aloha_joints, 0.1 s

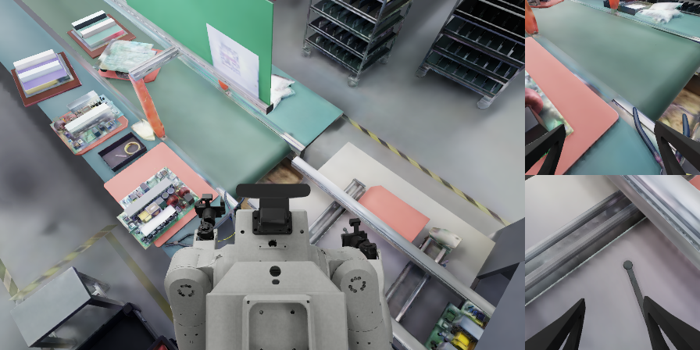R joints 49 -16 -23 128 -12 -44 20, 282 -388 118, 61 8 -79, 13 -99 0, 58. L joints -32 3 3 -125 5 26 0, 436 253 178, 92 2 -39, 3 -100 2, 89. Camera -178 37 1458, 50 -2 -86, 0 -100 2
[-0.557, 0.050, 0.056, -2.176, 0.087, 0.451, -0.003, 0.99, 0.849, -0.284, -0.397, 2.230, -0.211, -0.768, 0.341, 0.65]

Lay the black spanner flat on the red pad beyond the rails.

[-0.559, 0.051, 0.058, -2.173, 0.088, 0.444, -0.001, 0.99, 0.850, -0.306, -0.402, 2.213, -0.211, -0.750, 0.368, 0.58]
